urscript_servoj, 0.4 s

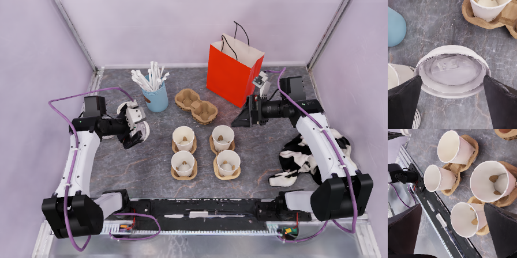R joints 7 75 67 -45 -54 5, 258 -130 245, 25 85 -46, 50 -52 -69, 85. L joints 6 65 58 -55 42 66, 259 242 185, 42 -64 -65, -90 -40 -18, 79. Camera -172 4 953, 49 3 -87, 1 -100 -3
servoj([0.1187, 1.3015, 1.1766, -0.7842, -0.9413, 0.0837]) # right
rq_move(2) # right
servoj([0.1086, 1.1328, 1.0091, -0.9596, 0.7392, 1.1450]) # left
rq_move(19) # left

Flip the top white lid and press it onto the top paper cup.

servoj([0.1901, 1.4066, 1.0985, -0.4985, -1.0970, 0.3283]) # right
rq_move(0) # right
servoj([-0.0335, 0.9565, 0.7619, -0.4982, 0.8295, 0.7799]) # left
rq_move(8) # left
